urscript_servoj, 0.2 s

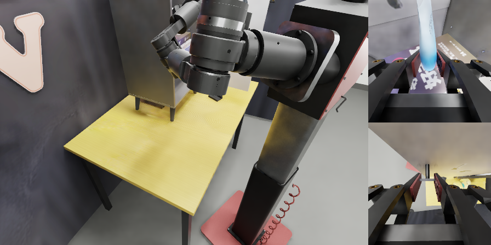R joints -53 26 111 -102 116 128 -45, 380 -342 566, -11 32 -94, 95 31 0, 29. L joints 7 95 -42 -56 -15 81 -64, 724 0 482, 78 -11 -62, -14 -99 0, 31. Camera -227 733 855, 56 -51 -66, -67 -74 0
servoj([-0.9239, 0.4456, 1.9354, -1.7734, 2.0175, 2.2412, -0.7899]) # right
rq_move(168) # right
servoj([0.1181, 1.6498, -0.7319, -0.9804, -0.2683, 1.4112, -1.1223]) # left
rq_move(161) # left

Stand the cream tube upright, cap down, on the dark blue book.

rq_move(201) # right
servoj([0.1341, 1.6500, -0.7251, -0.9852, -0.2542, 1.4031, -1.1283]) # left
rq_move(182) # left
